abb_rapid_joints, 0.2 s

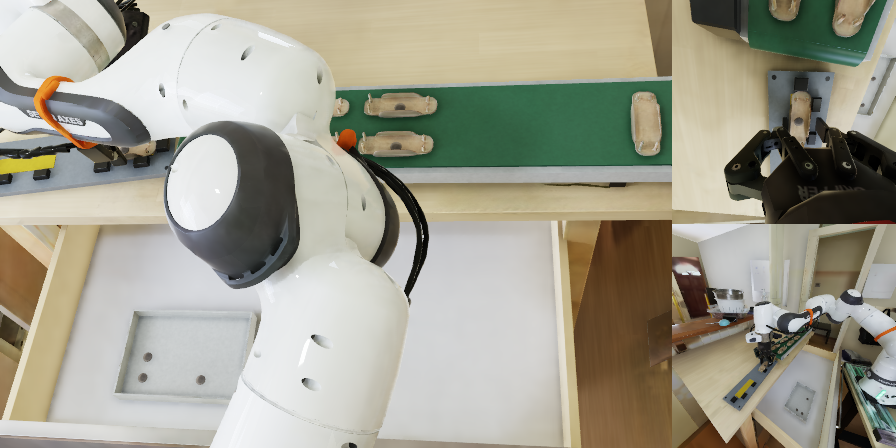R joints -39 64 76 -90 -63 103 -39, 667 154 32, 0 0 -100, -99 14 0, 48. Camera -48 -193 848, 52 6 -85, -17 -97 -17
MoveAbsJ [-39.0,63.7,75.6,-89.5,-63.1,103.2,-38.5], vmax, fine, tool0;
g_MoveTo 48.4;

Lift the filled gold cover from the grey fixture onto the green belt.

MoveAbsJ [-38.7,63.7,75.2,-89.2,-63.1,103.4,-37.5], vmax, fine, tool0;
g_MoveTo 14.9;
